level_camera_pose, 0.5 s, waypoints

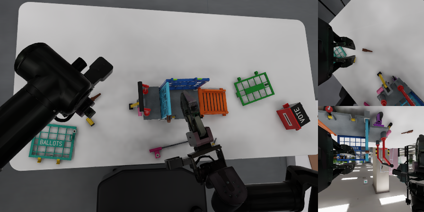R 206 683 152, -31 0 95, 0 -100 0, 23. L -113 787 113, 0 100 -1, 77 -1 -64, 26. Camera 843, 17 97 16, 98 -18 0
R551671288469500595500400500023 L472697278500600499577499436026

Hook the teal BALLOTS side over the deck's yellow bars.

L461694255500600498599500490024
